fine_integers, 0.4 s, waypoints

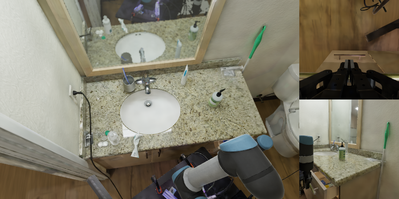R 476 8 -76, -1 -2 -100, -85 53 0, 1. Camera -154 208 1213, 29 35 -89, 77 -64 0
47631,773,-7597,15190,-27274,119,125

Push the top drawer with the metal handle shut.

49116,3125,-7824,15757,-28371,-908,45
